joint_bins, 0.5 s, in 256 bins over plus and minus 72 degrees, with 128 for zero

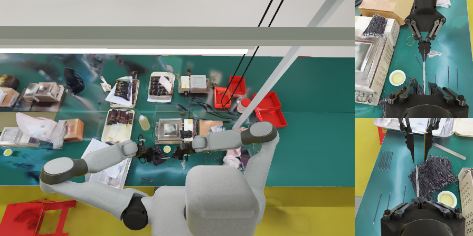R joints 34 63 -101 109 72 -16 -11, 316 103 113, -9 58 -81, 99 13 -1, 3. L joints 113 24 -45 -120 -51 11 25, 310 183 152, 7 -54 -84, -99 -14 0, 24. Camera 29 58 1330, 44 0 -90, 1 -100 0

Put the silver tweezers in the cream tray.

128 128 128 128 128 128 128 0 128 128 128 128 128 128 128 67
